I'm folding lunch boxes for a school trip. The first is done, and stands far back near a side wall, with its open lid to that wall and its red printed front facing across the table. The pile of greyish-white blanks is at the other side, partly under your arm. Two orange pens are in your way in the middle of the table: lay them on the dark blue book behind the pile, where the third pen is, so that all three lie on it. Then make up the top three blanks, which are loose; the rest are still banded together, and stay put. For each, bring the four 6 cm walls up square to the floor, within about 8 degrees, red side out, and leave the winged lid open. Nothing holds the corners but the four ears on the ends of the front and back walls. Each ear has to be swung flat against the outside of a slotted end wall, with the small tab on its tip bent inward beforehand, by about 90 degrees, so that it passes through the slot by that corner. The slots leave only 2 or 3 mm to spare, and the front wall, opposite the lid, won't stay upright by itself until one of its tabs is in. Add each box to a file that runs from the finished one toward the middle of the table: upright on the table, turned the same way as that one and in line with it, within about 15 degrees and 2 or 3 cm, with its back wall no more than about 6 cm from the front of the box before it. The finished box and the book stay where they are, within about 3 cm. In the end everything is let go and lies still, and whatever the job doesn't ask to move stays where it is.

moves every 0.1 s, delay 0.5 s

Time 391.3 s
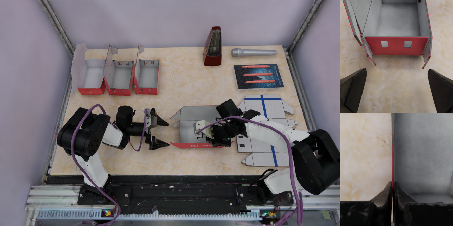C561 R536734341448585501500499600002 L490731354598520503503501400090

L504504499
L502504498
L500504500
L499504500
L499503501
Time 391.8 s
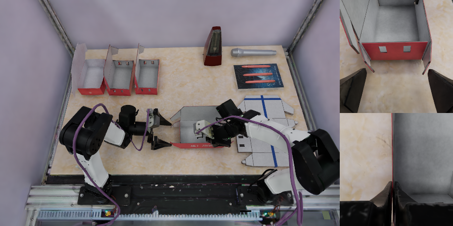C561 R536734341448585501500499600002 L492731354598520500500501400090

L499503501
L499503500
L499503500
L499503500
L499502500
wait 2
L500500503500500500463
L499500506500500500463
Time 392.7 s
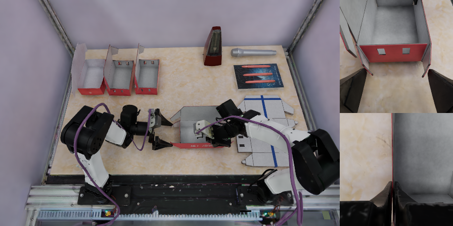C561 R536734341448585501500499600002 L493732354598521499499501400090

L499500506500500500473
L500499505
L500498502
L500498502
L500498502
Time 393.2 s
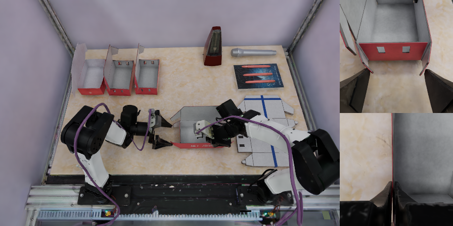C561 R536734341448585501500499600002 L493732354598521499499499400067

L500498502
L500498502
L499498501
hold
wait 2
L501498500
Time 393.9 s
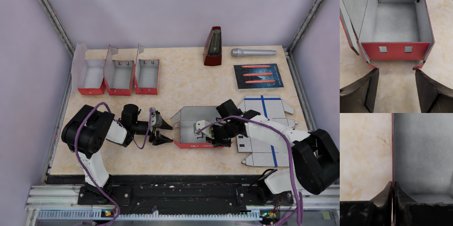C561 R536734341448586501500499600002 L493733354598522499499498400053

L502498500
L503498500
L504498500
L505498500
L506498500
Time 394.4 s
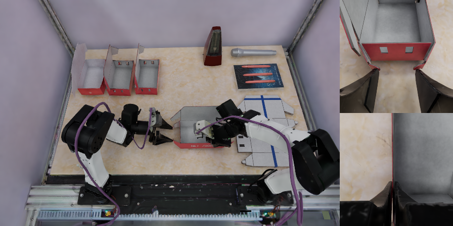C561 R536734341448586501500499600002 L493732355598522499499499400053

L505499500
L505499500
L504499499
L504499499
L504499499
L504499499
L504499499
L503500500
hold
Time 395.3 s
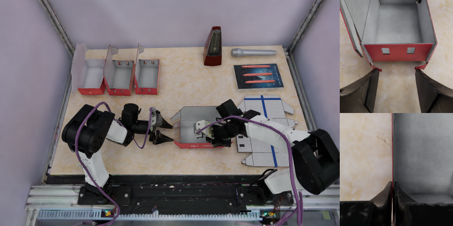C561 R536734341448586501500499600002 L494732355598522499499500400053

hold
hold
hold
hold
hold
L501500500
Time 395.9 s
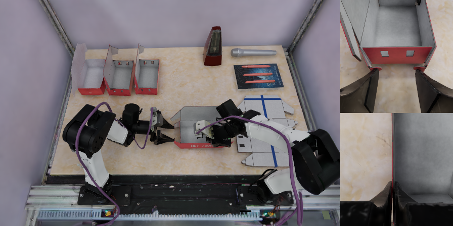C561 R536734341448586501500499600002 L495732355598521499499499400053

L503500500
L502500500
hold
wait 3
L500499500500500500486
L500499500500500500486
